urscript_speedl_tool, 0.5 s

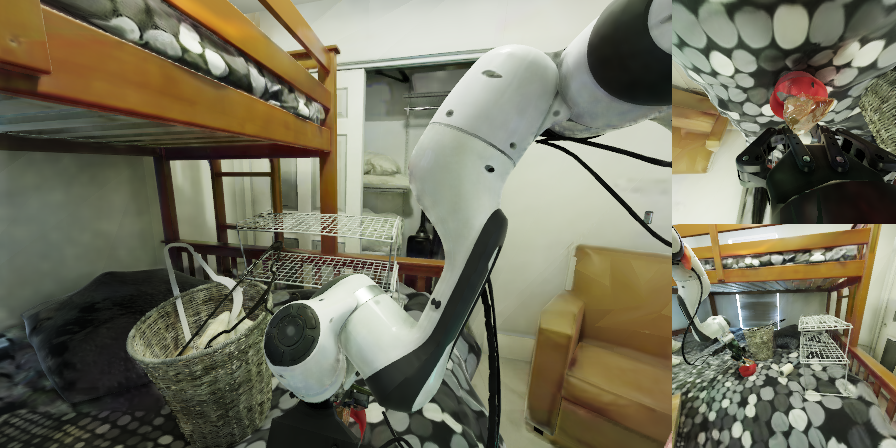R 5 461 460, 16 82 55, -96 0 28, 38. Camera 556, 0 20 98, 100 0 0

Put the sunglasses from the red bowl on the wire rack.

speedl(in_tool([-0.057, -0.001, 0.009, -0.05, -0.03, -0.02]), a=5)
rq_move(255)
